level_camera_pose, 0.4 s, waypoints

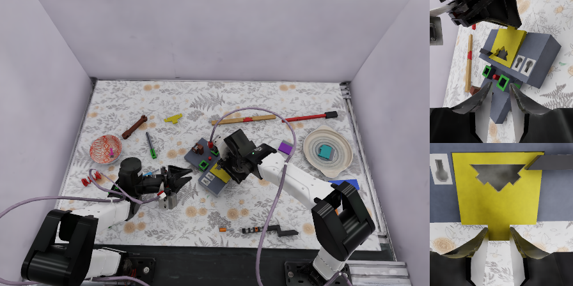R 68 847 312, -31 92 25, 63 0 78, 26. L -90 798 290, 97 18 17, 0 71 -71, 23. Camera 909, 0 89 46, 100 0 0
R517712328469592525563500578026 L478699322597518517500571429023

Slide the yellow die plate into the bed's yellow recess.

R516714329460586532562500579000
